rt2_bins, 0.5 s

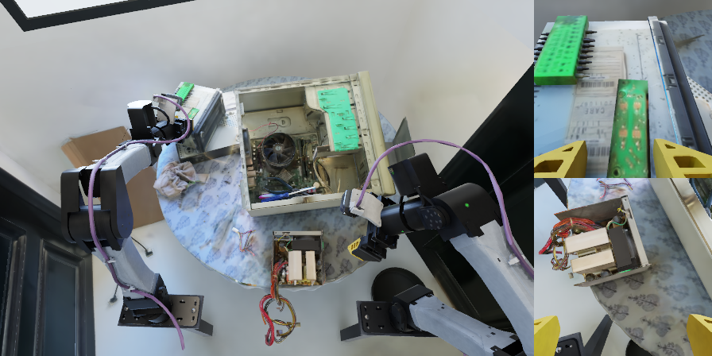R 151 -162 237, 12 53 -84, 97 -26 -2, 80. L 525 311 164, 85 -26 -46, -29 -96 1, 38. Camera -100 18 861, 52 3 -85, 3 -100 -1

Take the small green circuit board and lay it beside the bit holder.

0 128 128 128 128 128 128 37 95 137 176 128 128 127 63
